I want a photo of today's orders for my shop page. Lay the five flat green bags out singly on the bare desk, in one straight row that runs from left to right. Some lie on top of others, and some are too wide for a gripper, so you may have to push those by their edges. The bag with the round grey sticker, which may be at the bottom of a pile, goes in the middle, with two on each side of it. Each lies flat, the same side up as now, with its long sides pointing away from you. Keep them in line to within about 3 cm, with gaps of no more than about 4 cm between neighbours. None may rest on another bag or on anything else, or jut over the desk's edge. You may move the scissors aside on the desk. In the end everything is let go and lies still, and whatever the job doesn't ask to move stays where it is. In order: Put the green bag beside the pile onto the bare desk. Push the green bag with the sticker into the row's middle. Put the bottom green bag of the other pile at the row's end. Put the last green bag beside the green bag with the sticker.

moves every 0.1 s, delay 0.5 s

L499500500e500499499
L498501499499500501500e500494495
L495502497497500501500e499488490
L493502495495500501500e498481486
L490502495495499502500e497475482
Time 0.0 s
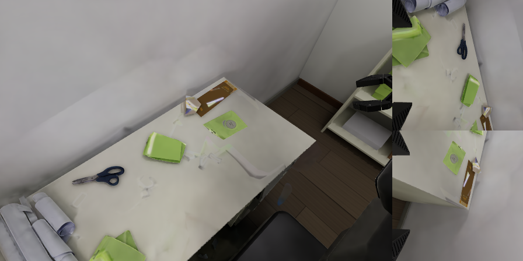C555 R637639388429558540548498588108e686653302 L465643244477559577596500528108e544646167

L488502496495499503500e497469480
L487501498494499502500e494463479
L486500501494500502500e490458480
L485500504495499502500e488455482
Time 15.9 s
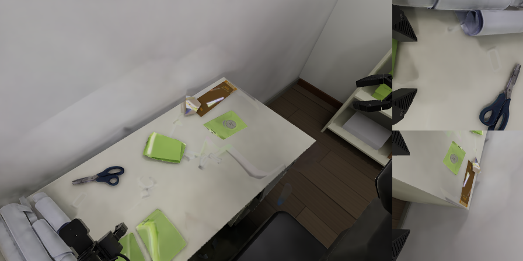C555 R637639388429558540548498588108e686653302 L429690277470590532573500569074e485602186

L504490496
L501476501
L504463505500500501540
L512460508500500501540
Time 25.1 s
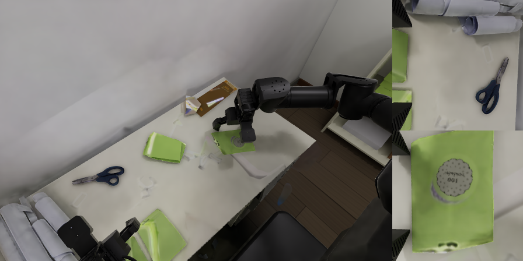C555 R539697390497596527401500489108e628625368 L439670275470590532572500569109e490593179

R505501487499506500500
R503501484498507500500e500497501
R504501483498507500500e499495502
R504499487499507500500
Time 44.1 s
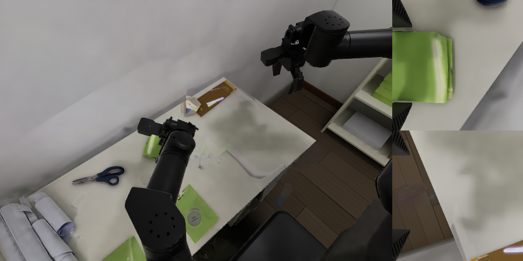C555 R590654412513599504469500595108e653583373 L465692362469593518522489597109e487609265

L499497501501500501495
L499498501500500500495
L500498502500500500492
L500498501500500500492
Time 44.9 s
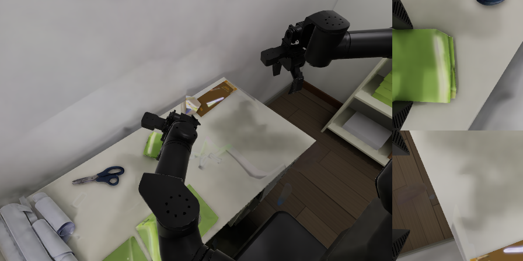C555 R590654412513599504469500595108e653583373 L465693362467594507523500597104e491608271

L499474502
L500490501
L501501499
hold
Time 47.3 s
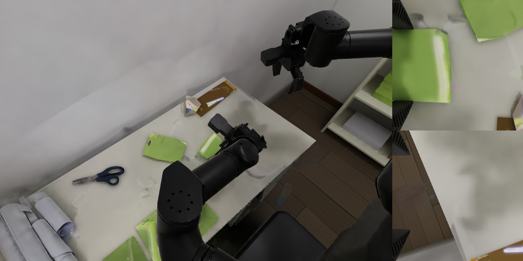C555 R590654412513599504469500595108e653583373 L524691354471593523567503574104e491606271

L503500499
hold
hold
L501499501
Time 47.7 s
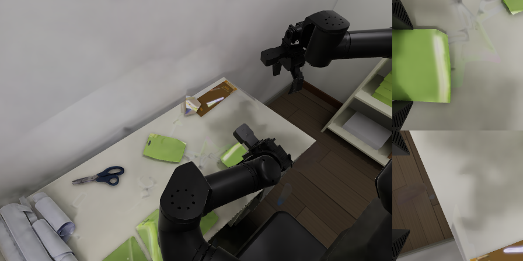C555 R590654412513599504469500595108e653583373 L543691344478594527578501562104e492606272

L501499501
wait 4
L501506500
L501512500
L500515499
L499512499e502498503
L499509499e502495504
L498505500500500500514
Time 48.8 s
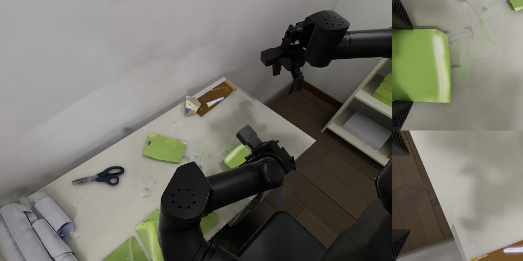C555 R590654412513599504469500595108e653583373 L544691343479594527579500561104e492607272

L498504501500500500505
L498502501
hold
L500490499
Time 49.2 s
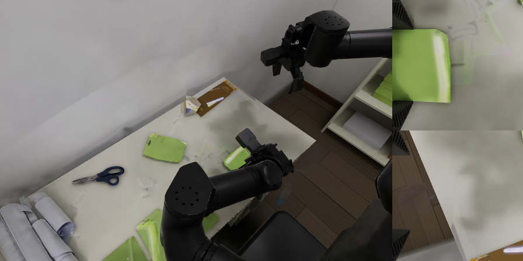C555 R590654412513599504469500595108e653583373 L545696343479594527580500561104e493607273

L499480499
L489461502e491469493
L478450503e487458486
L482463507
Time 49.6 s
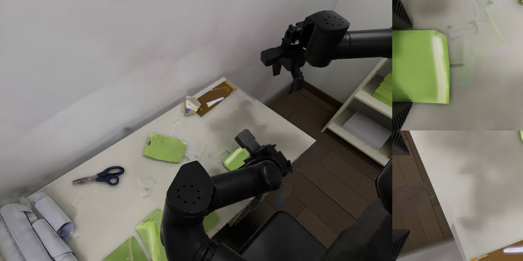C555 R590654412513599504469500595108e653583373 L544696343479594527580500561108e493606273

L493486504
hold
hold
hold
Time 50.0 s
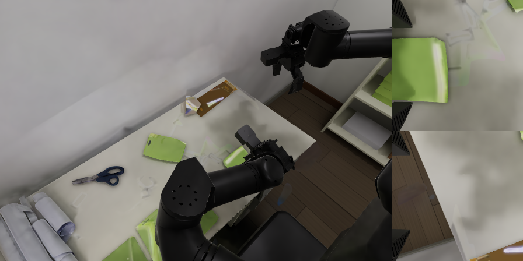C555 R590654412513599504469500595108e653583373 L542687342480594526580500561108e491601272

hold
L495501503500498500500e500501500
L481503511500494500500e499502499
L462506522501488499500e498503497
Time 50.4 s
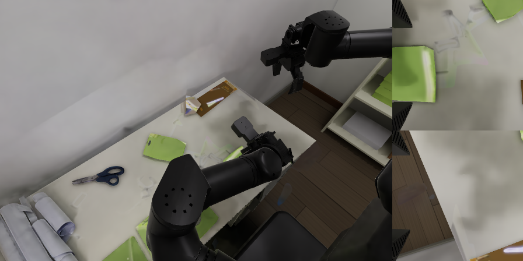C555 R590654412513599504469500595108e653583373 L539680344479594528580500561108e489594269

L442507529503482499500e496504495
L424508531503478500500e496506494
L412508529503476500500e496507494
L404507523504475500500e495507493
L402505515505475501500e495506493
L407504506505477501500e496506493
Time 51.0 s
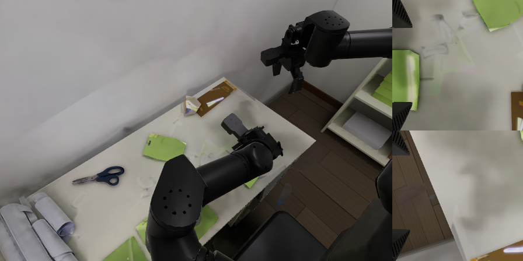C555 R590654412513599504469500595108e653583373 L526682351477594526570498571108e488595268

L418502500504480501500e497505494
L435501496503485501500e498504496
L461500496502491501500e499503498
L484501497500496501500e500502499
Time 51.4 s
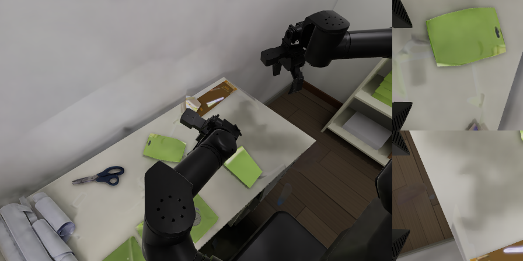C555 R590654412513599504469500595108e653583373 L490684361469592522543493590108e487597266

L497502499
L501501501
hold
hold
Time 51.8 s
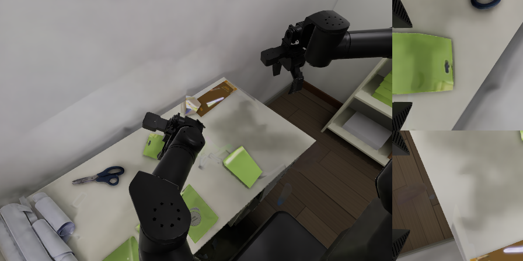C555 R590654412513599504469500595108e653583373 L465684361463591520524489596108e486599264

hold
hold
L500506500
L500512500
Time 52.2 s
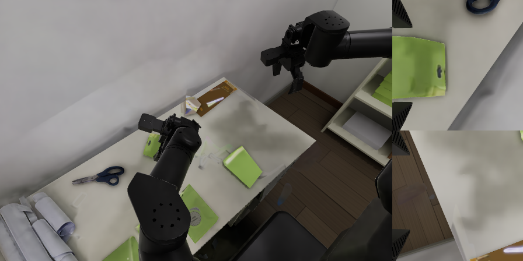C555 R590654412513599504469500595108e653583373 L463685361462591519522489597108e485599264

L500516500
L500516499
L500516499e500515498
L500516499e501516498
L501512498
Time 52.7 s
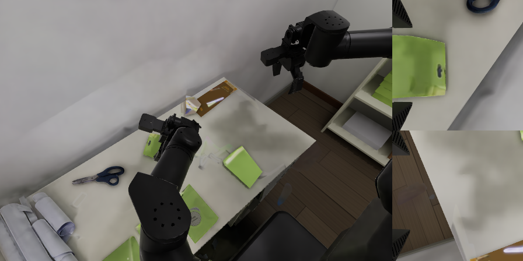C555 R590654412513599504469500595108e653583373 L463687361462591519522489597108e486601264

L500506503
L501502509
L502505505494501501500
L501507499488501502500
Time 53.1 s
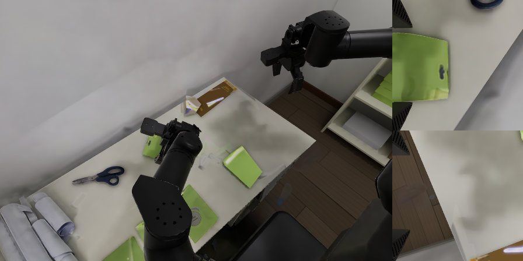C555 R590654412513599504469500595108e653583373 L463692361462590519522489597108e487604265

L501500499492500502495
L500493500498499501495
L500493499500499500495e498502497
L500496500500500500492e498504497
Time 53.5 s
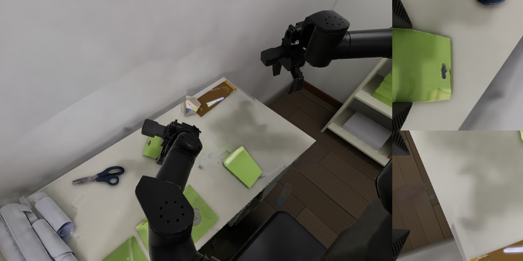C555 R590654412513599504469500595108e653583373 L464695362462591516522492597108e489606268

L501501499500500499492
L500502499500500500492
L499500499500500500492
L500500499500500500492
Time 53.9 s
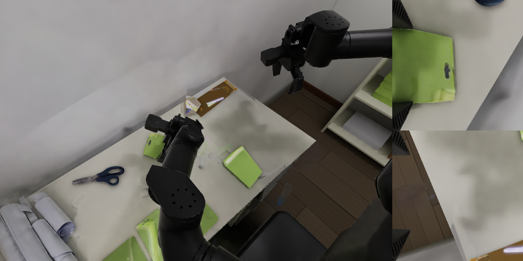C555 R590654412513599504469500595108e653583373 L464694362460591509522500598105e492606272

L500500499500500500492
L500501499500500500494
L500501499499500500495
L500501500499500500495
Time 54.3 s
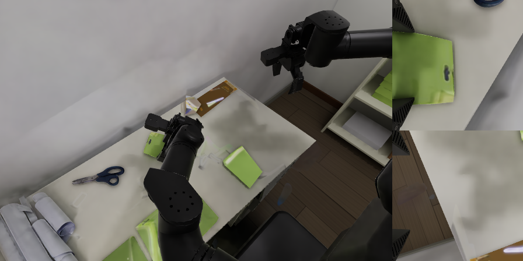C555 R590654412513599504469500595108e653583373 L464694362460591509522500598096e491607271

L500486500500500500506
L500471499
L499459502
L499457505
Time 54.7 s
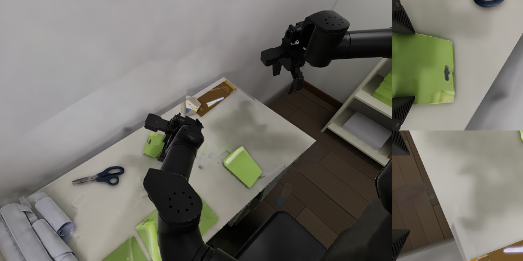C555 R590654412513599504469500595108e653583373 L464694362460591509522500598093e491607271

L500473504
L500489503
hold
hold
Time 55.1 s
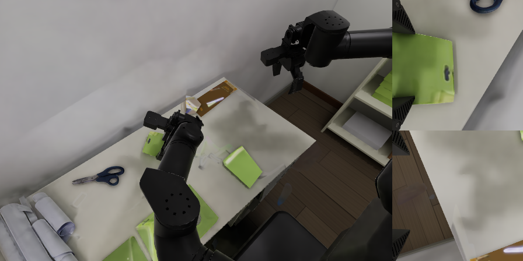C555 R590654412513599504469500595108e653583373 L464686361460591508522501598093e490604270

hold
hold
hold
L501500500e500499500
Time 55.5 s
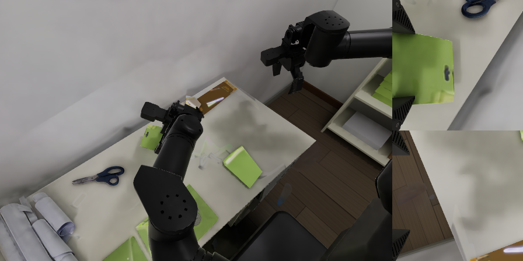C555 R590654412513599504469500595108e653583373 L464679362460591509522500598093e489600269

L505502497499503501500e498500497
L510505493498506502500e496500494
L515509488498508503500e493501490
L521512484498510503500e492501487
L527513480497512503500e491501485
L533514476497513503500e490501483
L538514472498514502500e490501481
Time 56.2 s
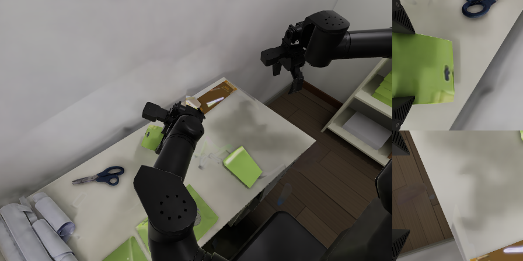C555 R590654412513599504469500595108e653583373 L466680361460591509525501597093e488600268

L543513469498515500500e490501480
L546511467499515499500e490501479
L549508465500515499500e491501480
L550506463500514498500e492501480
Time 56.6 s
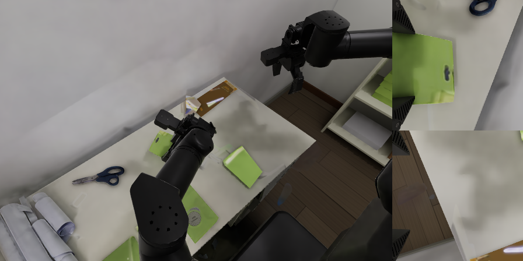C555 R590654412513599504469500595108e653583373 L476685353457589513540506591093e484600262

L549503464500513496500e493502481
L546500467500512496500e494501482
L542497470501510496500e495501484
L536496474501508496500e496501487
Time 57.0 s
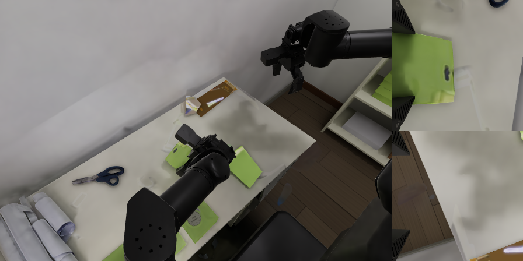C555 R590654412513599504469500595108e653583373 L491689342459589520556507582093e481601255

L526496480501506496500e497500489
L515497488501503498500e498500493
L506498495e499500498
L502500498
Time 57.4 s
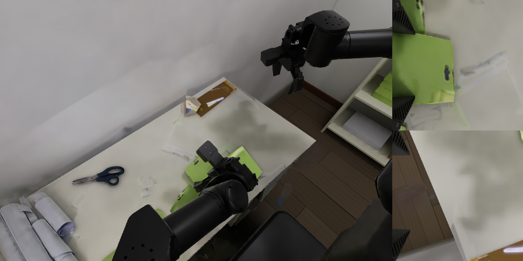C555 R590654412513599504469500595108e653583373 L510690329467591527570504571093e478602247

hold
hold
hold
L500506500
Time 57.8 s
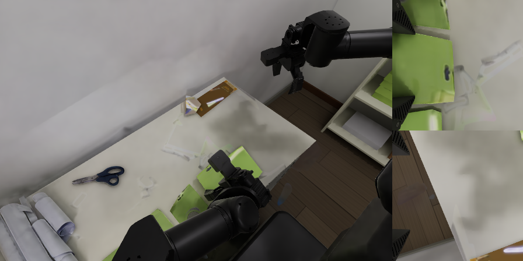C555 R590654412513599504469500595108e653583373 L519688322473591531575500566093e477602244

L500512500
L500515499
L500512499
L500509500e502496507
L500506501500500500514e501493507
L498504501499500500510
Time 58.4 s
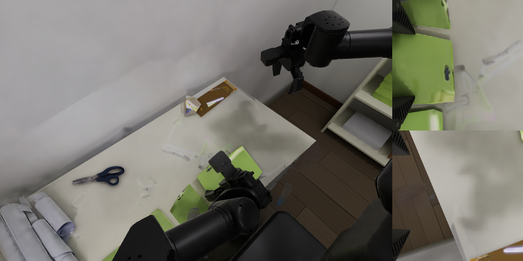C555 R590654412513599504469500595108e653583373 L519689322473591531575500566093e477602244

L498503500499500500508
L499499502
L500488501
L500478501
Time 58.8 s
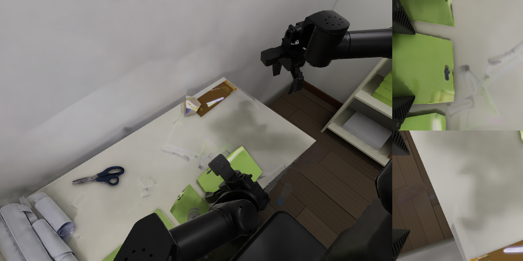C555 R590654412513599504469500595108e653583373 L519694322473591531575500566093e478603245

L494479502501500500506
L489487501501500500506e497482491
L486492498500500500505e497483490
L485491498
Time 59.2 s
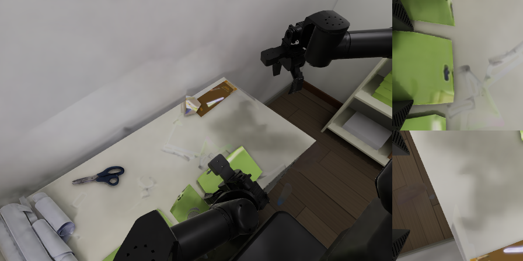C555 R590654412513599504469500595108e653583373 L519694322473592530575501566103e478601246

L486491498
L486491499
L486492499
L488493499
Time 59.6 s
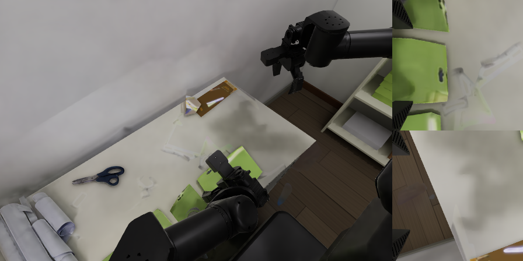C555 R590654412513599504469500595108e653583373 L517688322473592530575500566106e477597243

L488493499
L487493498
L485492499
L485492499
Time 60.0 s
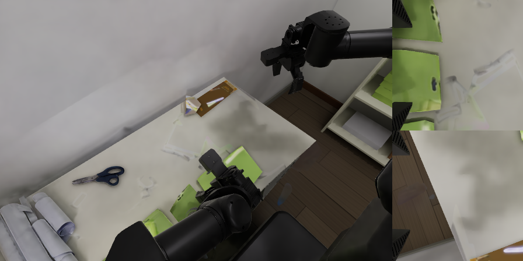C555 R590654412513599504469500595108e653583373 L511684321473592530575500566108e476593238

L485491499
L486491498
L486491498
L488493499
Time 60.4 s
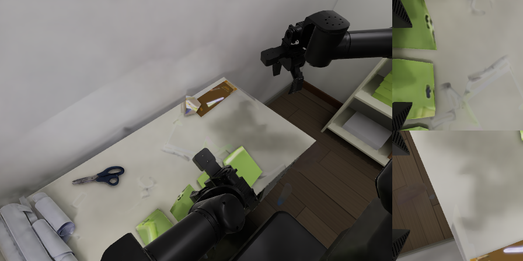C555 R590654412513599504469500595108e653583373 L506682320473592530575500566108e475591233

L487493499
L487493499
L485492499
L486492499
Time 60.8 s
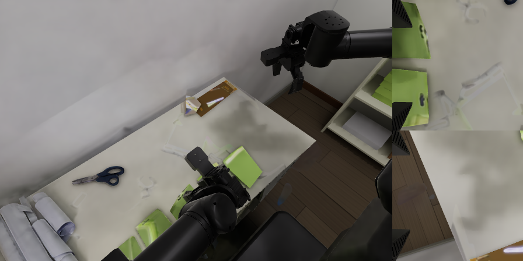C555 R590654412513599504469500595108e653583373 L501679319473592530575500566108e475589228

L485491498
L486491498
L485491499
L488493499
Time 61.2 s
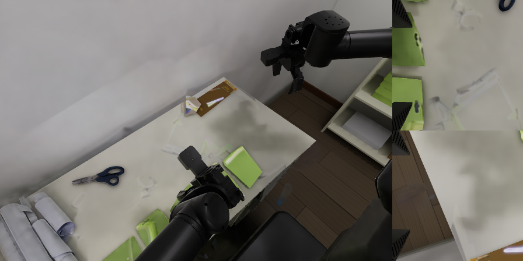C555 R590654412513599504469500595108e653583373 L497677318473592530575500566108e475588224

L487493499
L487492499
L486491499
L486491499
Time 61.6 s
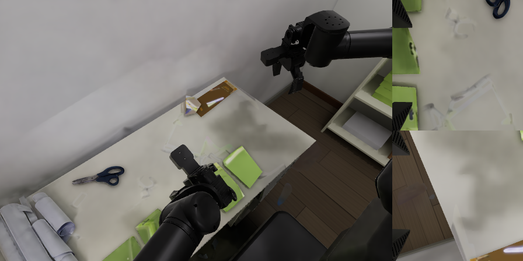C555 R590654412513599504469500595108e653583373 L492673317473592530575501566108e475587220

L486491499
L485491499
L486491499
L488492499
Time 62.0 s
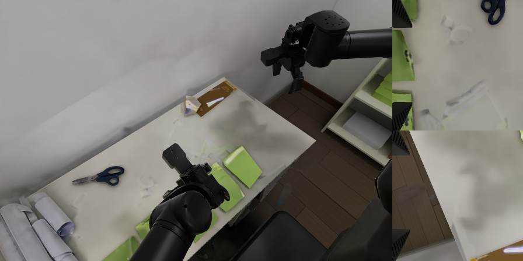C555 R590654412513599504469500595108e653583373 L488671317473592530575501566108e476586217

L489492499
L490493499
L490493500
L491494500
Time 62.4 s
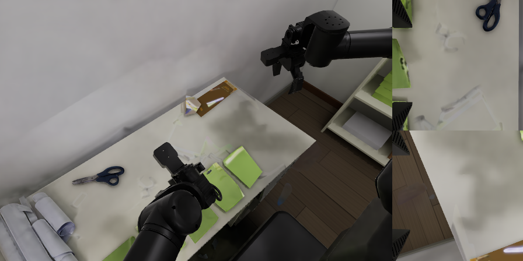C555 R590654412513599504469500595108e653583373 L482668316473592530575501566108e476585214

L492494500
L493495500
L493495500
L494495500
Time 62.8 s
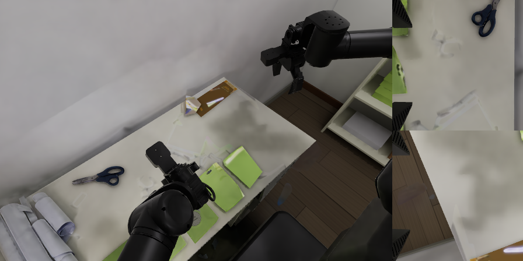C555 R590654412513599504469500595108e653583373 L478666315473592530575501566108e476585212

L495495500
L495496500
L495496500
L496496500
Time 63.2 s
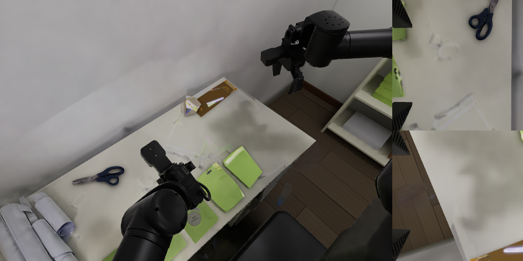C555 R590654412513599504469500595108e653583373 L476664315473592530575501566108e477584211

L496497500
L496497500
L496497500
L497497501
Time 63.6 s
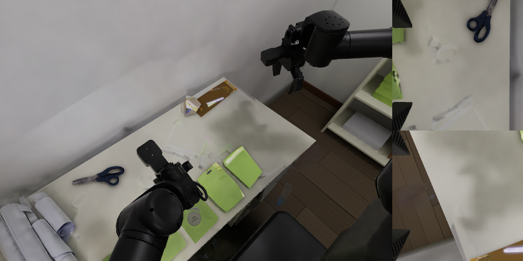C555 R590654412513599504469500595108e653583373 L474663314473592530575501566108e477584211

L497497501
L497497500
L497497500
L497497500
